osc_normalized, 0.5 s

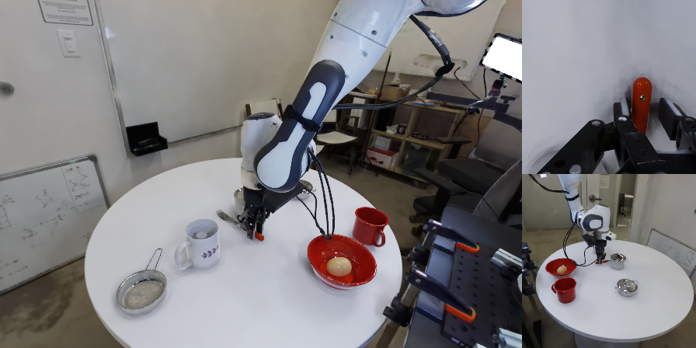R 588 78 16, -3 1 -100, -1 100 1, 34. Camera 231 523 510, 55 -70 -47, -77 -64 6

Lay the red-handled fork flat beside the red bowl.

[0.001, -0.002, 0.000, 0.000, -0.005, 0.001, 0.24]
